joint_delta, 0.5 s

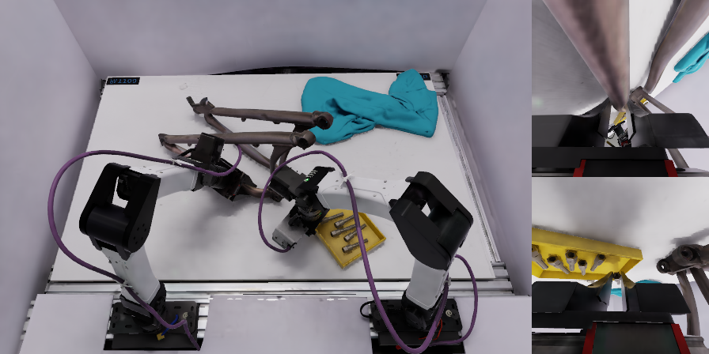R joints 50 103 65 -47 13 -91, 270 -96 42, 23 -8 -97, 62 78 8, 18. L joints -21 103 53 -11 17 -75, 335 89 28, 34 -44 -83, 66 -52 54, 28. Camera -176 24 953, 51 1 -86, 0 -100 -2

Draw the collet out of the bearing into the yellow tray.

R490529493490480486482 L505502508495499502472
